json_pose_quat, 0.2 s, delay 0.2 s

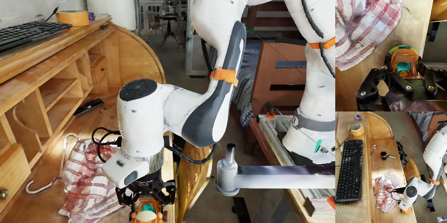R 537 296 41, 0 -1 -100, -100 -5 0, 69. Camera 469 652 532, 4 -87 -48, -100 -5 0
{"arm": {"position": [0.537, 0.296, 0.041], "rotation": [0.003, 0.726, -0.688, 0.001], "gripper": 0.069}}

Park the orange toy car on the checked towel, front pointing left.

{"arm": {"rotation": [0.003, 0.727, -0.687, 0.000], "gripper": 0.088}}
